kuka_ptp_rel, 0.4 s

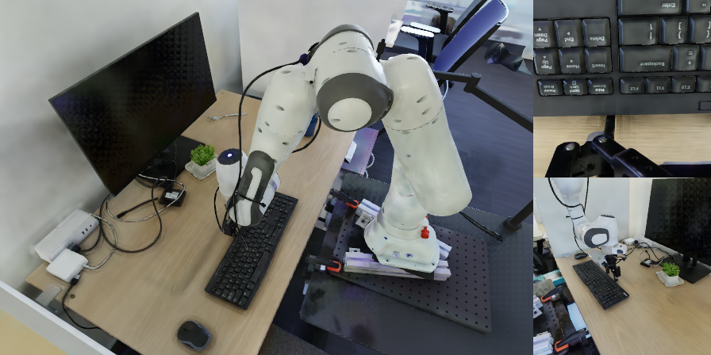R joints 25 31 -9 -136 19 166 -2, 470 102 9, -1 0 -100, 2 100 0, 84. Camera 157 602 930, 26 -61 -75, -92 -39 0

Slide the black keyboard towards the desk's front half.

PTP_REL {A1 -0.70, A2 -0.11, A3 0.68, A4 -0.20, A5 0.36, A6 0.46, A7 -0.63}
GRIP(84.6)
